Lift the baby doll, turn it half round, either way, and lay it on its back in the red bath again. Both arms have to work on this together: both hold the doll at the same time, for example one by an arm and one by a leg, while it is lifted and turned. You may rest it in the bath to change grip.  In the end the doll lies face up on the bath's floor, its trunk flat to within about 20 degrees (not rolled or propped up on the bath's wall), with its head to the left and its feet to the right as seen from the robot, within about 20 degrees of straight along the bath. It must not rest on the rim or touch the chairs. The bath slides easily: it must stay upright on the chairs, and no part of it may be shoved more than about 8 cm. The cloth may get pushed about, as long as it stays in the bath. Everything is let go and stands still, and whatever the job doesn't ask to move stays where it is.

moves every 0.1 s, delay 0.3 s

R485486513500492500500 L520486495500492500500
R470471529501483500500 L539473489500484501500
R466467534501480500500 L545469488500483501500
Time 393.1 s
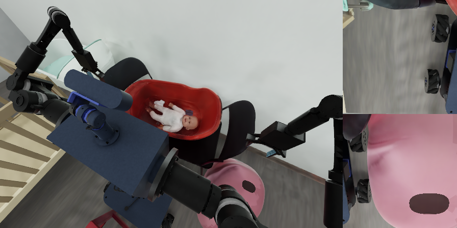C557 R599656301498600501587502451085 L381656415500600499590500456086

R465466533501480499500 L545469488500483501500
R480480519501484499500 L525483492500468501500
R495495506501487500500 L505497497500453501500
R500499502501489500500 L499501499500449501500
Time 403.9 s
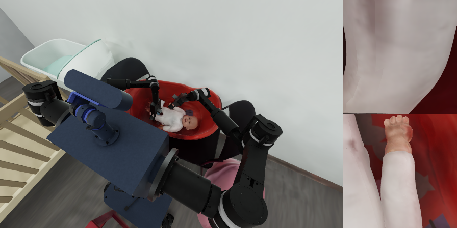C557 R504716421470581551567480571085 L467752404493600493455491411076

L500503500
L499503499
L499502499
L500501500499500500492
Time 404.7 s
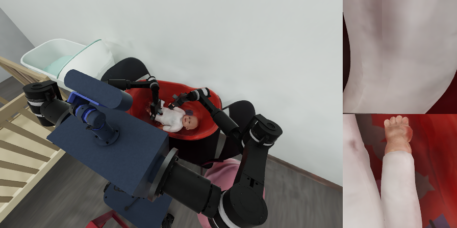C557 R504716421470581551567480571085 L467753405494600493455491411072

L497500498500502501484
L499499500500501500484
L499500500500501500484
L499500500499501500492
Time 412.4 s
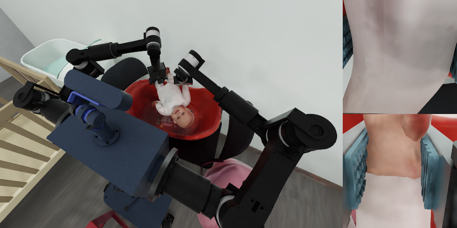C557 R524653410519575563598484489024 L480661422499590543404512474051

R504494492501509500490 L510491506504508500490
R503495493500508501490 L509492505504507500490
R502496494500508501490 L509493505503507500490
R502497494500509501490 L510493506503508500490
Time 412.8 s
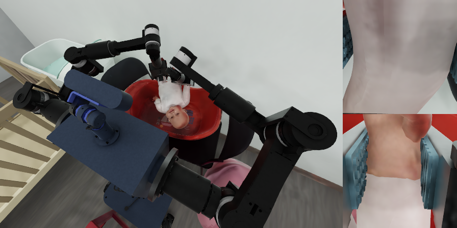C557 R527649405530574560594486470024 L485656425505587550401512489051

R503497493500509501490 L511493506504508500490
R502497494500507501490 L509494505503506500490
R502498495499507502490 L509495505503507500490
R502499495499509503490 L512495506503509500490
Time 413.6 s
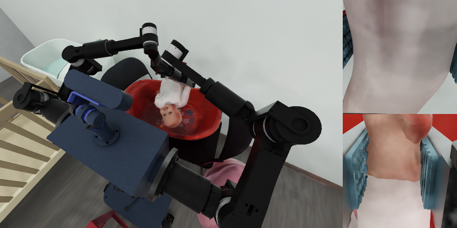C557 R530647400541577550584490446024 L494651430517581555402512513051

R501503495499510503490 L512498507502509500490
R500502497499507503490 L509499504502507500490
R499503497499507503490 L509501504501506499490
R500505496499510504490 L512501506502508500490
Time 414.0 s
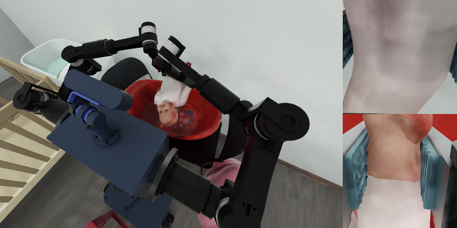C557 R531647398545578543576492435023 L499649432524580555404511526051

R499505496499511504490 L513501506502509500490
R499503497499506502490 L508501503501506500490
R499505497499506503490 L508503502501506500490
R498508496499510504490 L512504503501509501490
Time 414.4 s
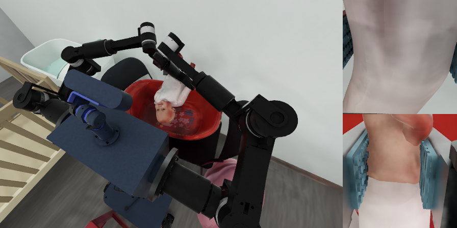C557 R531649396546581535567495426023 L504650434530578554408510537050

R497509496499510505490 L512505504501509501490
R498505498499506503490 L507503502501505500490
R498506497499506503490 L507504501500505500490
R497510495499509505490 L511507502500509501490
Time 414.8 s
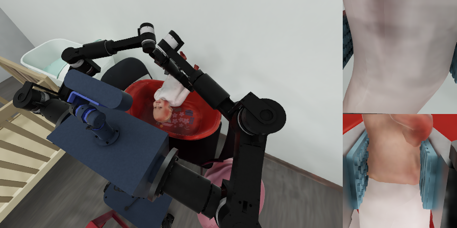C557 R530652394546584529557497418023 L508651436535578552412508548050

R496511495498510505490 L512508502500509501490
R497507497499506503490 L507506501500505500490
R497508497500506503490 L506507500500506501490
R495512496499508504490 L508509499500508501490
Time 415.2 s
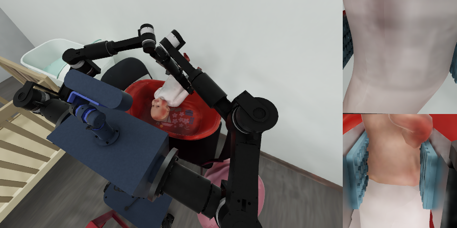C557 R530655393544587522547498412023 L512654436540578548418507557050

R494513495498509505490 L509510499500508501490
R495510495499507504490 L508509499500507501490
R496510495500506504490 L507509497500506501490
R495512495500507504490 L506511496500506502490
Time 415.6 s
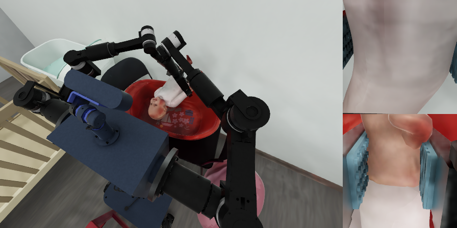C557 R528659391540590516538499407023 L515657436544578544424506565050

R494513495499507504490 L506512497500506502490
R494512495499507504490 L507512497500507502490
R496509496499505503490 L505509497500506501490
R495510496499505503490 L504509496500505501490
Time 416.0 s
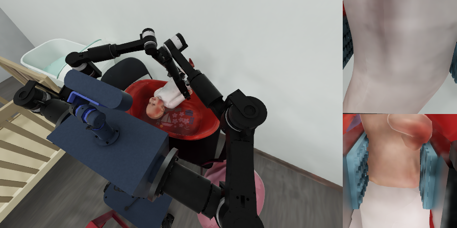C557 R526664389537592512528501404023 L517662436546580540431504572050

R494512495500506504490 L505511495500506502490
R494512495500506504490 L505512495500506502490
R494512496499505504490 L505512495499505502490
R494512495499506504490 L505512496499506502490
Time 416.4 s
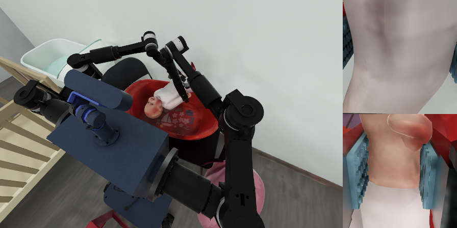C557 R524669387533594508519501402023 L519666434547581536437502578050

R496508496500504502490 L504508497500504501490
R496509497500504502490 L503508496500504501490
R495511496500505503490 L503511495500505502490
R494512496500505503490 L503512495500505502490
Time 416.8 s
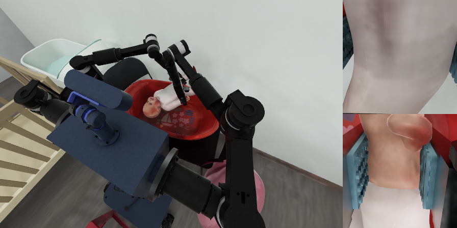C557 R522673385529596504511501401023 L521670432547582532443501582050

R494512496500505503490 L503512494500505502490
R494512495500505503490 L503513495500506502490
R494512495500505503490 L504513495500505501490
R496508498500503502490 L503508496500503501490
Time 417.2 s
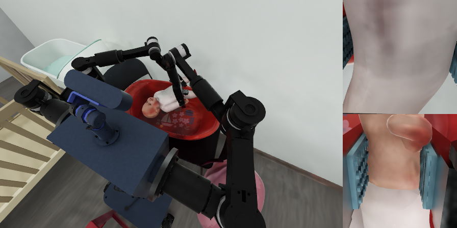C557 R519679383525597502503502400023 L522676430547584528450500587050

R496508498500503502490 L502508496500503501490
R495511497500504503490 L502511495500505502490
R494513496500504503490 L502513495500505502490
R494512496500505503490 L502513494500505501490
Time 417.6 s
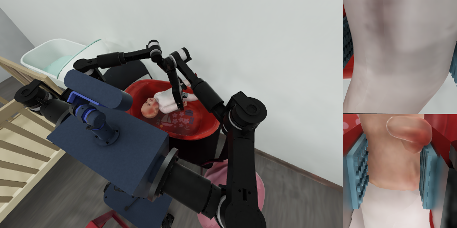C557 R518682382522598501498502400023 L523680429547584526454499589050

R494512496500505503490 L502513494500505502490
R494512497500504503490 L502513495500505502490
R495512497500504502490 L503513494500505502490
R497508498500503501490 L502508496500503501490
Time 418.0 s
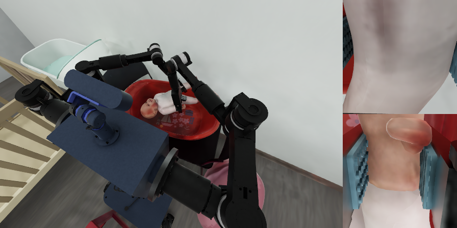C557 R515688380518598500491501400023 L524685426547586522461498592050

R496508498500503502490 L501508497500503501490
R495511498500504502490 L501511496500504501490
R494512497500504502490 L502512495500504501490
R494512497500505502490 L502513495501504501490
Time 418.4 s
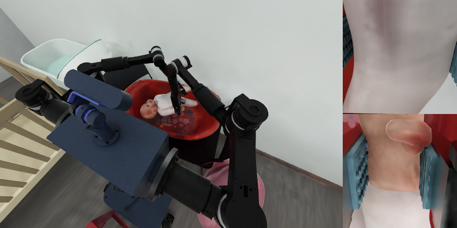C557 R513692379515599499486501401023 L525690425546587519466497594050

R495513497500504502490 L502513494500504501490
R494513498500504502490 L502513494500505502490
R494512498500504502490 L502513495500504502490
R495511497500504502490 L501512495500504501490
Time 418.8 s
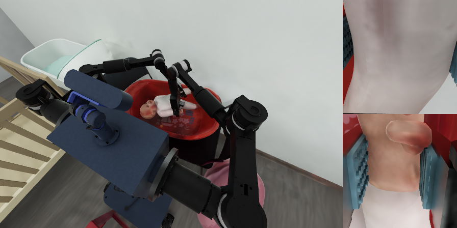C557 R511697378512599498480501402023 L525695423545588517471496596050

R495511498500504502490 L501512495500504501490
R495512499501504502490 L501513496500504501490
R495513499501504501490 L501513495500504501490
R495513498500504501490 L501513495501504501490
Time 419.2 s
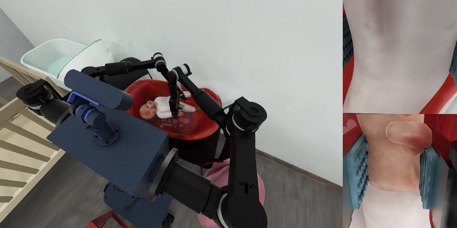C557 R509702377509600498475500403023 L525701421544589515477496597050

R495513498500504502490 L501513495501504501490
R495513499500503502490 L501513496500504501490
R495512499500504501490 L502513496500504501490
R495511499500504501490 L502512496500504501490
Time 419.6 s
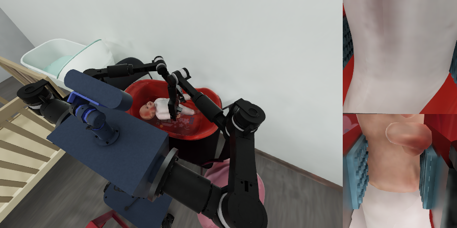C557 R507708376507600498470500405023 L525707420543589513482495598050

R495511499500503501490 L501512496500503500490
R495513499500503501490 L500513496500503500490
R495513500500503501490 L500514497501504501490
R495513500500504501490 L501514496500504501490
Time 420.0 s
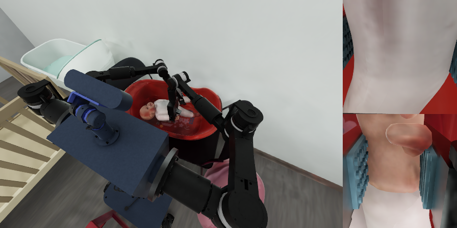C557 R505713376506600497465500406023 L526712418543590511487495599050

R495513499501504501490 L501513496500504501490
R495513499501503501490 L501513496500503500490
R496513500500504501490 L501514496500503500490
R496511500500504501490 L500512497500503501490
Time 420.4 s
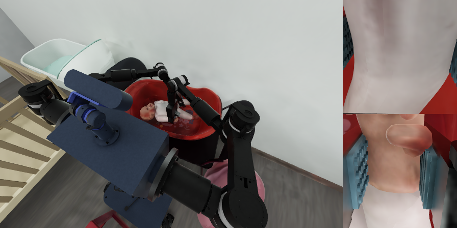C557 R503719376504600498461500408023 L526718417542590509492494600050

R496512500 L500512497500503501490
R496513500500503500490 L501513497501503500490
R496513500500503500490 L501514497501503500490
R496513500500503501490 L500514497500503500490
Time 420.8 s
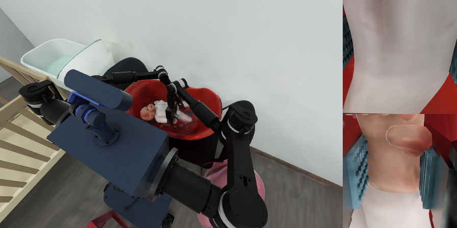C557 R501724376503600498457499410023 L526723416542591507496494600050

R496513500500503501490 L500513497500503500490
R496513501500503501490 L500514497500503501490
R496513501500503500490 L501514497500503501490
R497512500500503500490 L501512497500503500490
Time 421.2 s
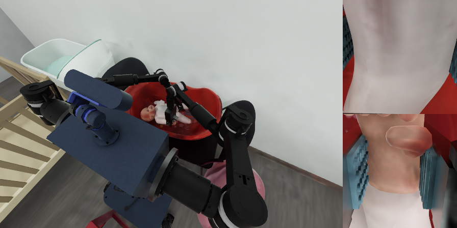C557 R500730376502600498454499411023 L526729415542591506499494600050

R498507500 L500507497
R498507500 L500507498
R498509500 L501509499
R499509500500502500490 L501509498
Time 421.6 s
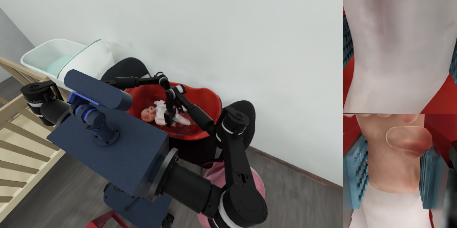C557 R499734376502600497452499412023 L526734414541591505502494600050

R499508501 L501508498500502500490
R499508501 L500508499
R499507500 L500507498
R499506500500500500490 L500506498
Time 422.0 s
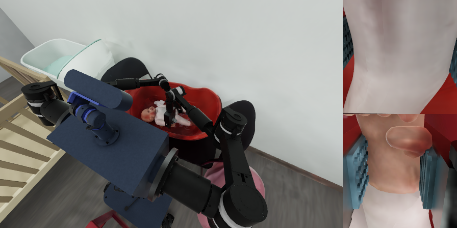C557 R498738376501600497449498414023 L526738414542591505503494600050

R499505500 L500505499
R499505500 L501505499
R499505501500501501490 L501505499
R499504501 L500504498
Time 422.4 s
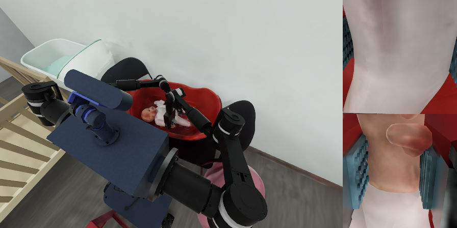C557 R498740376502600497449498414023 L526740414542591504503494600050

R500503500 L500504498500502500490
R500503500 L500503499
R500503501 L500503499
R500503501 L501503499
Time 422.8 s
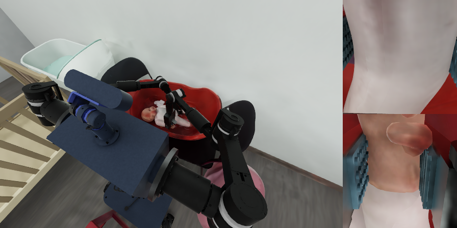C557 R497742376501600497448498415023 L526742414542591504503494600050

R499502500 L501502499
R499502501 L500502499
R500502501 L500503499
R500502500 L500503499
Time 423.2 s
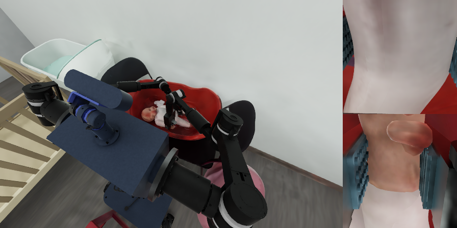C557 R497743376501600497448498415023 L526743414542591504504494600050

R500503500 L500502499
R499503501 L500502499
R499502501 L500503499
R500502500 L500503499
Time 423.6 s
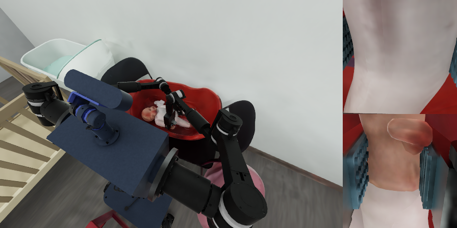C557 R498744376501600497449498414023 L526744414542591504505493600050

R499502500 L500503499
R499502501 L500502499500501500490
hold
hold
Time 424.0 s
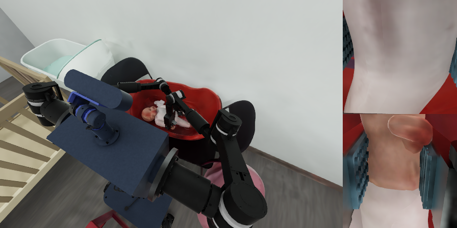C557 R498745376501600497449498414023 L527745414542591504506493600050

hold
hold
R500500500500502500528 L500501499499499500528
R500500500500502500528 L500501499499499500528
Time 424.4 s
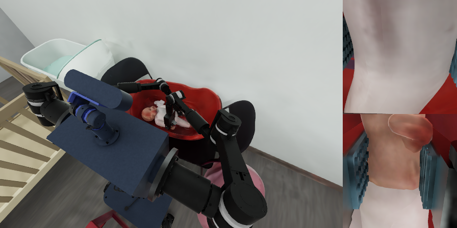C557 R498746376501600497449498414023 L527745413542591504507493599050

R500500500500501500525 L500501499500501500521
R500500500500499500507 L500500500501501500506
hold
hold
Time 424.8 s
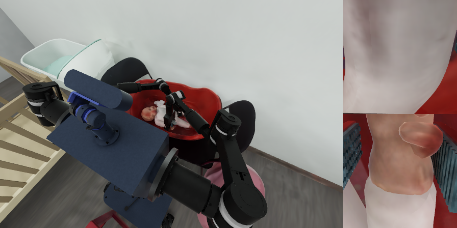C557 R497746376501600497447498415049 L526745414542591503505494600075

hold
R499492498500500500513 L497493500
R498485497500500500513 L494486499
R499470500500498500510 L487473500
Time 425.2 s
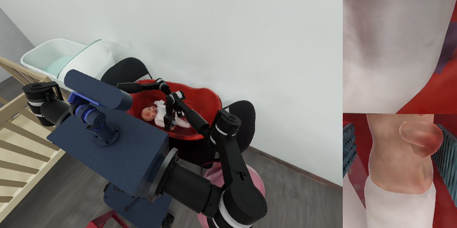C557 R497745376501600497448498415050 L526745413542591503505494600076

R500458501500497500500 L481462501
R513454498500496500500 L480454505
R525453495500495500500 L481450506
R528452492501493500500 L481449506
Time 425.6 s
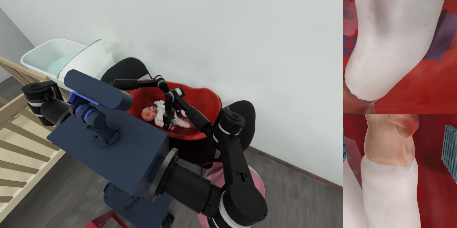C557 R497731375500600497451497413061 L521732412542591503505494600076

R527452490501491500500 L481448506
R528452489500491500500 L481448505
R528451490500491500500 L481448505
R525456491500492500500 L483453505
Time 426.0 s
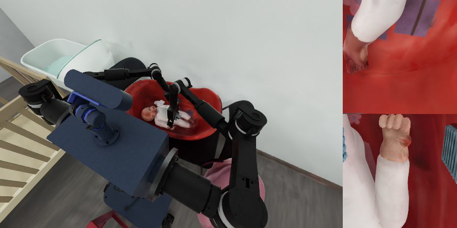C557 R507711371500600497461498408061 L513710414542591503506494600076

R521461492500494500500 L485458504
R512479496501497500500 L492477502
R504495500 L498494501
hold
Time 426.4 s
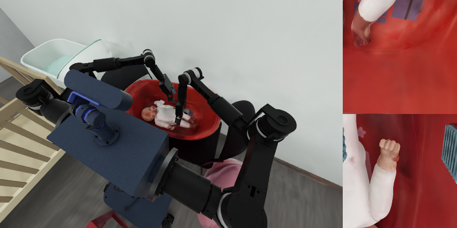C557 R516695366500600497472497404061 L506692415542591503506494600076

hold
hold
hold
hold
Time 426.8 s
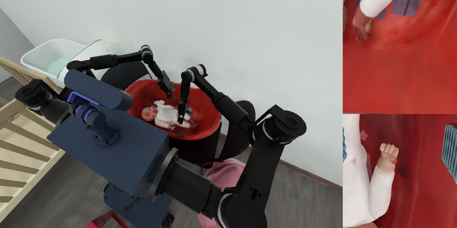C557 R517693366501600497472498404061 L506691415542591503506494600076

hold
hold
hold
hold
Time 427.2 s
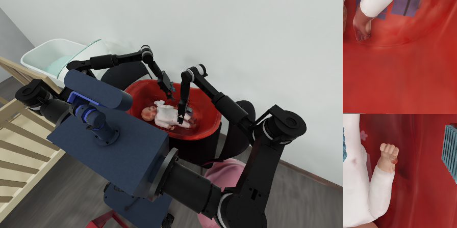C557 R517693366501600497472498404061 L506691415542591503505494600076

hold
hold
hold
hold
